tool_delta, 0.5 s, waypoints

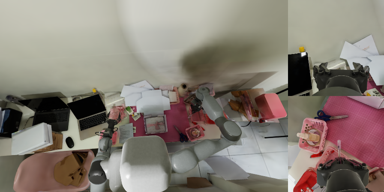R 452 1249 337, 5 96 -27, -58 24 77, 7. L -277 1152 324, 10 25 96, 100 -1 -10, 89. Camera 1364, -1 92 38, 100 1 0

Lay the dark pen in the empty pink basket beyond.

R461475534512490469493
